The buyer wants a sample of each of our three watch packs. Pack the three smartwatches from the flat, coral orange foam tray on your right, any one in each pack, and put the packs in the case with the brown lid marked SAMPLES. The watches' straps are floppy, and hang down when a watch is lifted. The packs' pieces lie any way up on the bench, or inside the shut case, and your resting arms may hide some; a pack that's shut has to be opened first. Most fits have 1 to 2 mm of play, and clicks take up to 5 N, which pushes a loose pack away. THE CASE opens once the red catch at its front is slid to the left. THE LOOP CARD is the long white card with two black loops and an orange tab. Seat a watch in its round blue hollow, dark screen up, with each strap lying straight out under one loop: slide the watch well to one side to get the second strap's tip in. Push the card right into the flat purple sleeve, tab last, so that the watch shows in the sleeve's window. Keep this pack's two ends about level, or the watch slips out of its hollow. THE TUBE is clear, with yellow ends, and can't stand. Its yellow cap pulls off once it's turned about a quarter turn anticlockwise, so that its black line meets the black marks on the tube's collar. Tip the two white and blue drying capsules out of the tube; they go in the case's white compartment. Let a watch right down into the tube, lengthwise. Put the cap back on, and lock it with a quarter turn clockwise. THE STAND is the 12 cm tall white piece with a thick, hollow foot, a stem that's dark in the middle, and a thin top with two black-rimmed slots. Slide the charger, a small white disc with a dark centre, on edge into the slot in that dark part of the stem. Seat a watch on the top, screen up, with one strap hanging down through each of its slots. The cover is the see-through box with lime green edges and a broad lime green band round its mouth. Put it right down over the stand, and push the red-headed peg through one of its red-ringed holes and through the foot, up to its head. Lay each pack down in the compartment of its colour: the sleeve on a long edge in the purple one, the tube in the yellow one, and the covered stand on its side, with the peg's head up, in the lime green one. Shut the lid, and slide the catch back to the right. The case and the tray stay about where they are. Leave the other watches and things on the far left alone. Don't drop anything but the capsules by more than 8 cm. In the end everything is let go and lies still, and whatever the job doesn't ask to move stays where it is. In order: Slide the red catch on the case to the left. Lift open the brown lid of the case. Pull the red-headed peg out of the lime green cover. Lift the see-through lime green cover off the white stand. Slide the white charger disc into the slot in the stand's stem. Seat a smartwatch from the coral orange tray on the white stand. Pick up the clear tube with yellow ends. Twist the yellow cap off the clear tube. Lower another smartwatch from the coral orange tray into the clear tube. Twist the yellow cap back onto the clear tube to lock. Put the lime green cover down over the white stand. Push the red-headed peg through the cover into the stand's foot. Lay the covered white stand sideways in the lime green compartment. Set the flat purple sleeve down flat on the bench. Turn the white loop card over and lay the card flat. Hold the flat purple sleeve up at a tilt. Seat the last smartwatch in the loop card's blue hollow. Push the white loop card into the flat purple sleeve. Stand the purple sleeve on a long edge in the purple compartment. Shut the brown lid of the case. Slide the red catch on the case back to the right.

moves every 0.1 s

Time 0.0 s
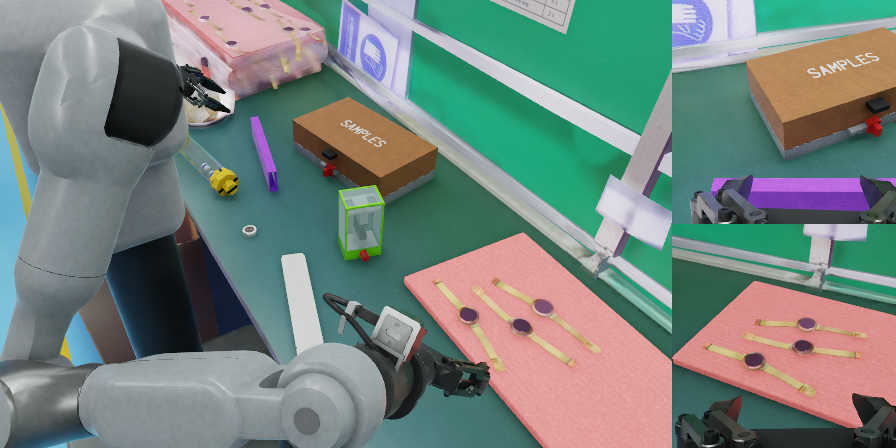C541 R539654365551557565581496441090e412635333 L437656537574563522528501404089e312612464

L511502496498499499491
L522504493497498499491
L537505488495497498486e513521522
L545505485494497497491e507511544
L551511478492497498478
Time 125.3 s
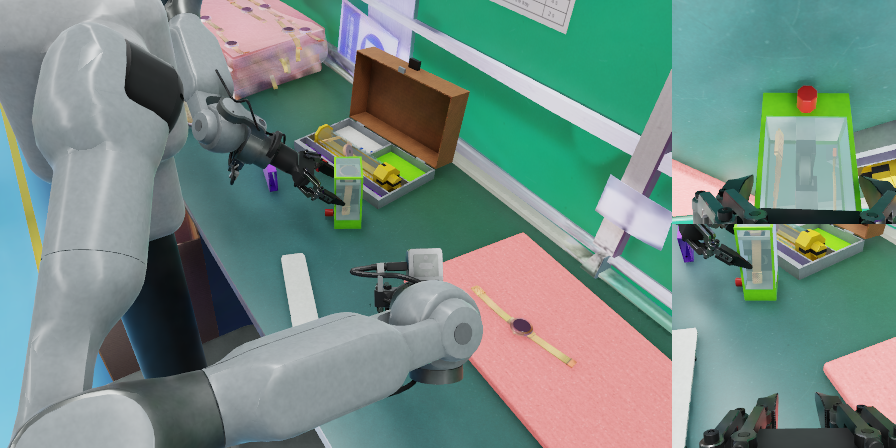C541 R522670408492562578600500510032e445607302 L503682484583555501497501600085e409594552

L503502500500500500473
L499500499500500501480
L499500499500500501486
L499501499500500500486
L499501499500500500486
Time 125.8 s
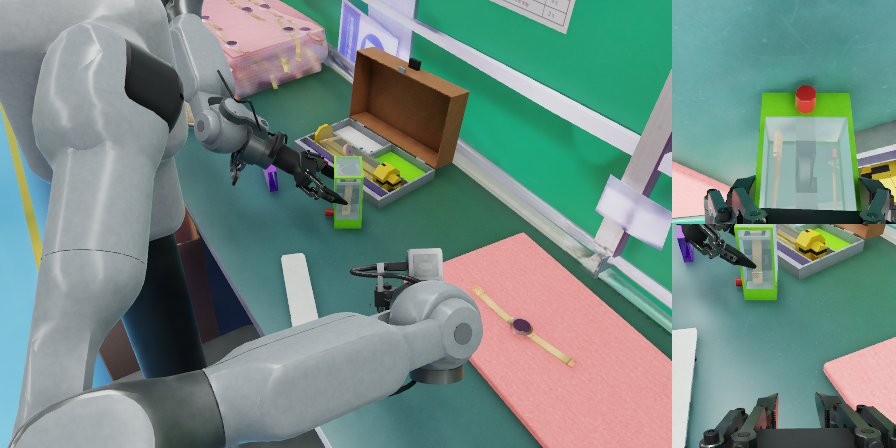C541 R522670408492562578600500510032e445607302 L504682484583555502497501600076e409594552

hold
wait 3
L500488500
L500475500
L504465504493494501490
L510461508487489502490
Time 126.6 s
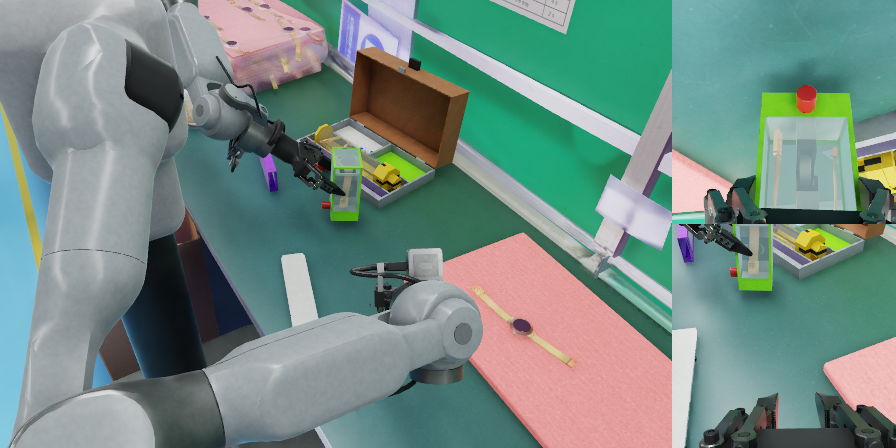C541 R522670408492562578600500510032e445607302 L502676485580560503491507599076e407591554

L515469513483484504490
L517477515480481505490
L518482516478480505490e486503502
L519483519478480505490e486504502
L519486521479479506490
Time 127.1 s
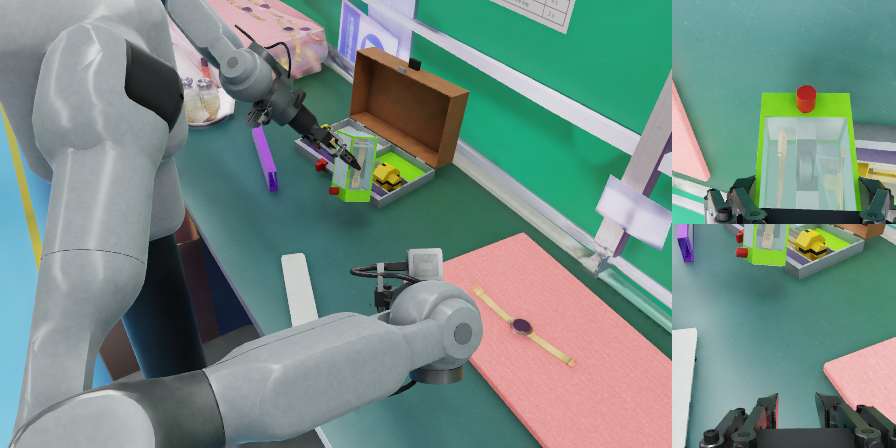C541 R522670408492562578600500510032e445607302 L507669492569572504456538582076e402589555

L520486522479479506490
L521486523479480506490
L521487525480479506490
L521489525480479506490
L521491524479479506490
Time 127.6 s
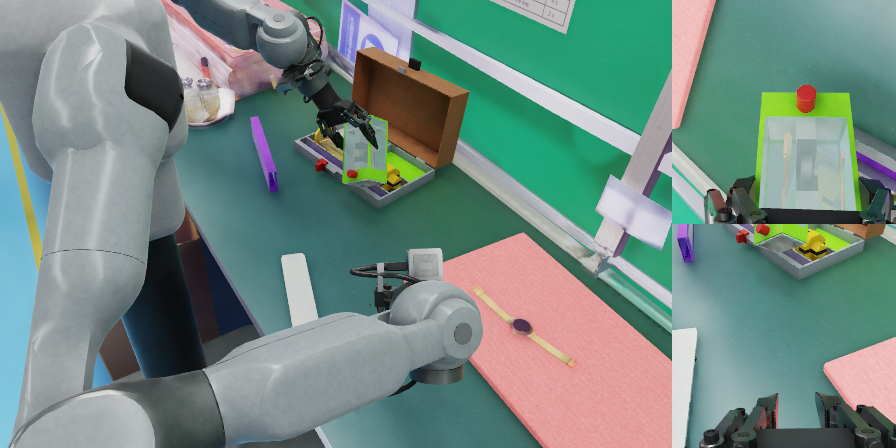C541 R522670408492562578600500510032e445607302 L514666501557582496426553542076e401590555

L521492524479479506490
L522493525479479507490e502512496
L521495525479479507490e504514495
L521497526479479507490
L520499527479479508490
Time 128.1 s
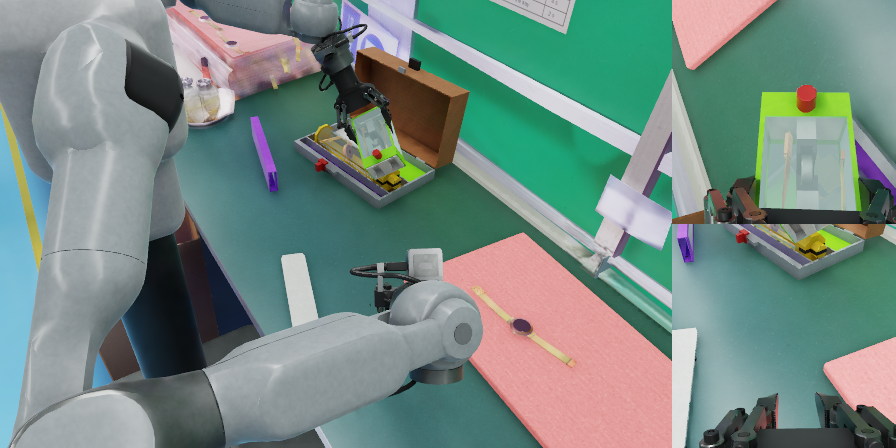C541 R522670408492562578600500510032e445607302 L522666510548586481412547492076e402595553

L520500527479479508490
L519502527479478508490
L519505527479478509490
L519508527479479509490
L520509528479479509490
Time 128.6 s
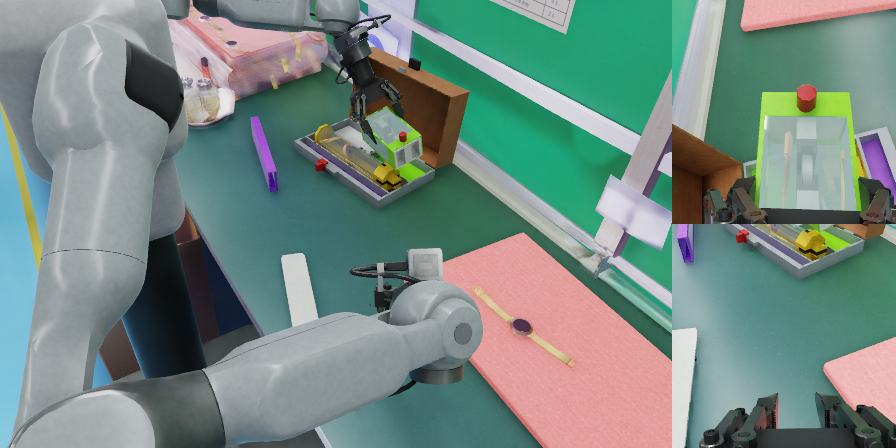C541 R522670408492562578600500510032e445607302 L530669520543583464418520447076e409601550

L519520527485484506490e517518486
L519529524491489503490e520519484
L513528515495495502490
L510520511
L507508508
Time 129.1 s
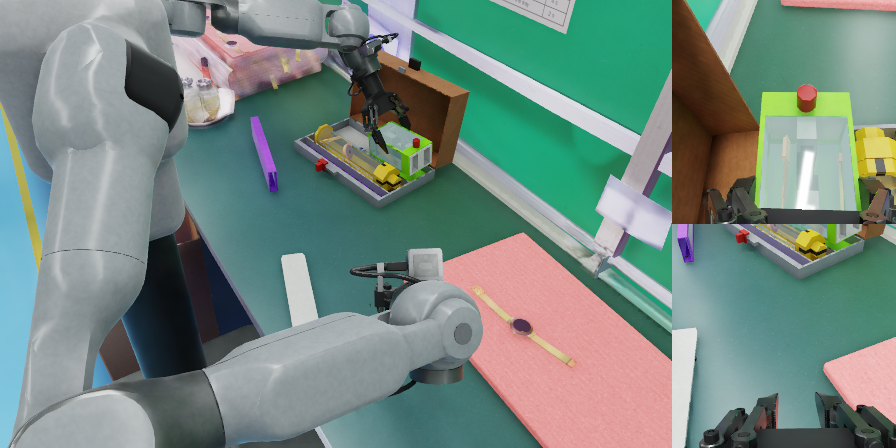C541 R522670408492562578600500510032e445607302 L536681528544580459424509436076e416607544

L503501505
L502497503
L502496502
L502496502
L502496502
L502496502
L502497502
L501498501
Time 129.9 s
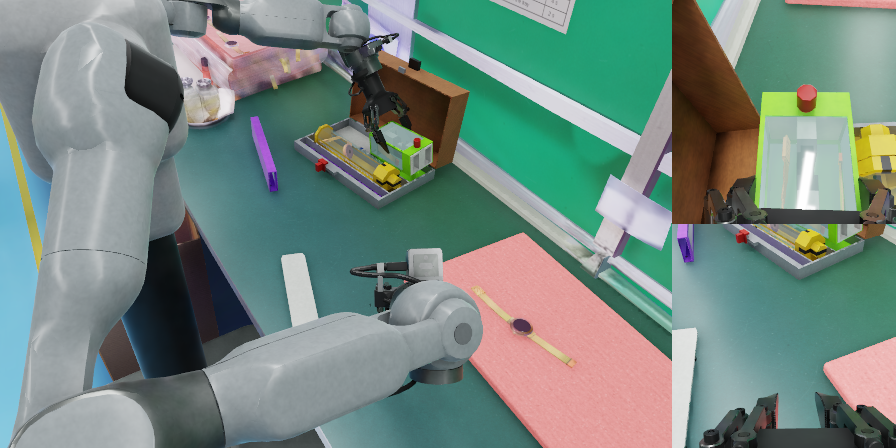C541 R522670408492562578600500510032e445607302 L536681529544580460424509435076e417607544

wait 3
L500502499
L499504498
L499504498
L499505498
L499506499
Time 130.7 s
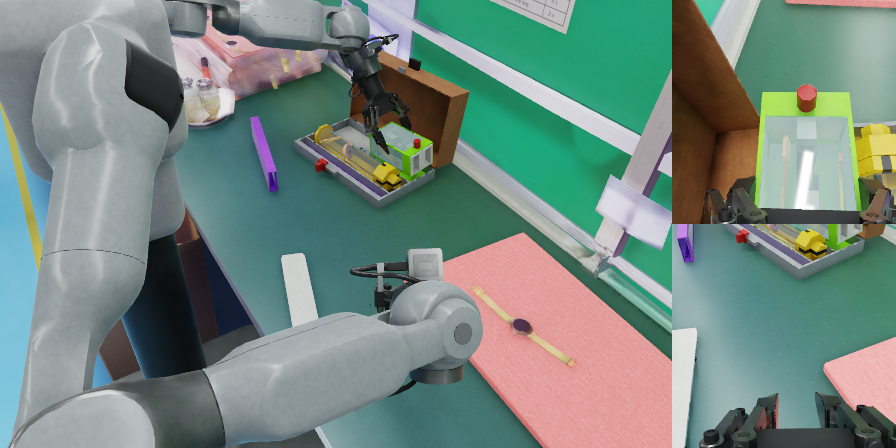C541 R522670408492562578600500510032e445607302 L537682529545580460424510435076e417607543

L499507500
L498507500
L497507499
L497506499
L496505499
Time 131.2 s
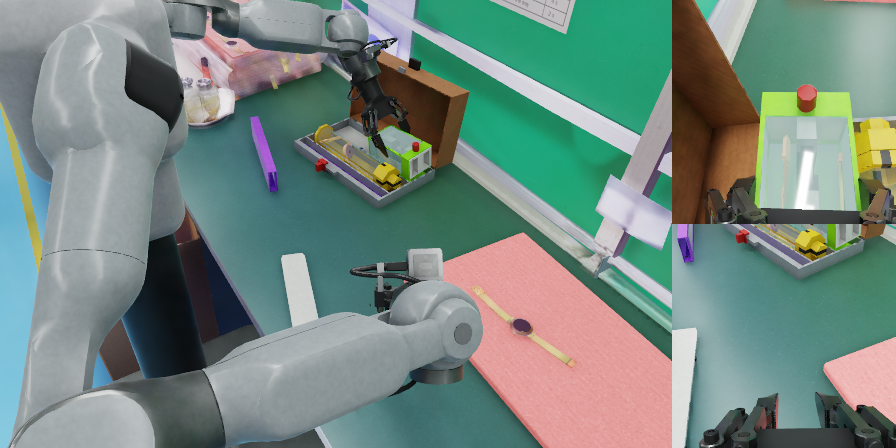C541 R522670408492562578600500510032e445607302 L536684529545580460424510435076e417608543

L495505500
L495505500
L497506499500500502490
L498508499500499504490
L498508500500500504490
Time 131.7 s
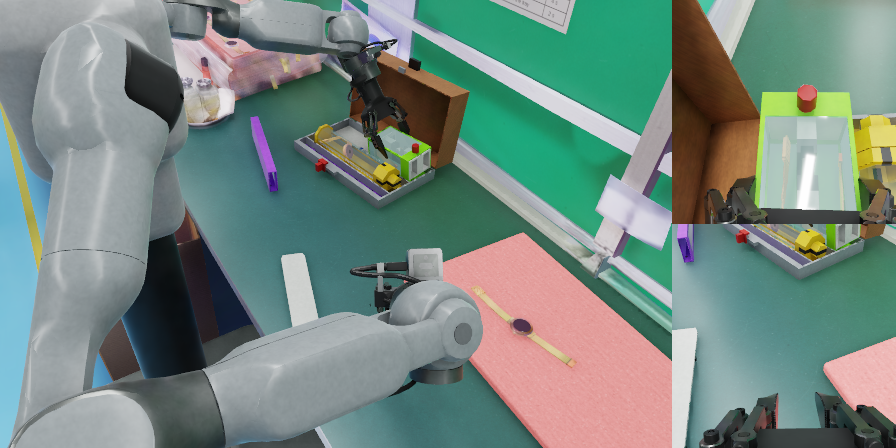C541 R522670408492562578600500510032e445607302 L536685529544581460425509435076e417608543

L498508500499500504490
L498509500499500504490
L498509500500500503490
L498508500500500503490
L499509500499500504490
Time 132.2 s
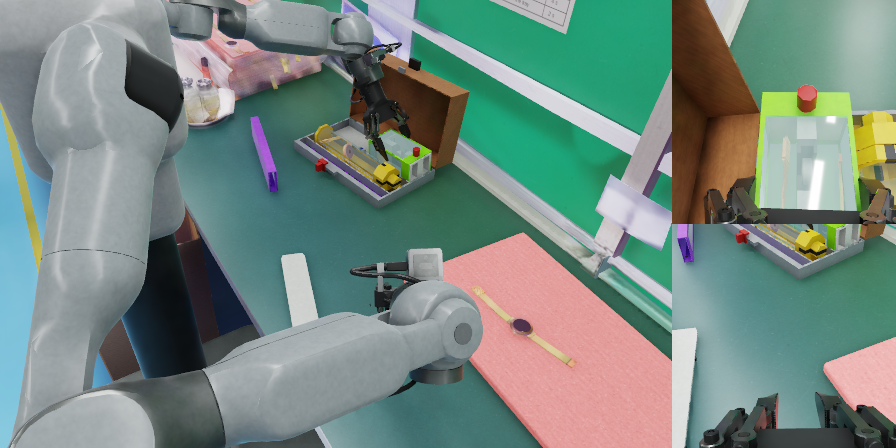C541 R522670408492562578600500510032e445607302 L536687529540582459424505435076e421608541

L499509500499500504490
L499509500499500503490
L499507500500500503490
L499505500500500502514
L499503500500500501509
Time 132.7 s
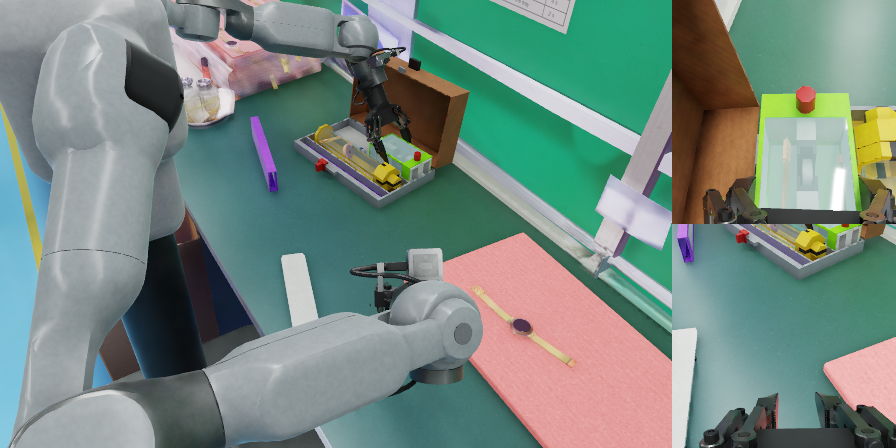C541 R522670408492562578600500510032e445607302 L537689529537583459424502435081e424607540

L498503500500500501507
L497504499
L497505499
L497505499
L497504499
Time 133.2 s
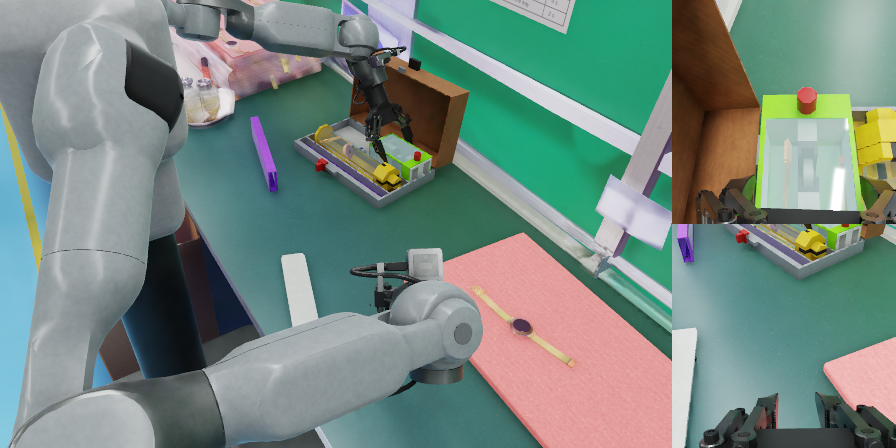C541 R522670408492562578600500510032e445607302 L537689529537583459424502435085e425607540

L498503500
L499502500
hold
hold
hold
L500488500
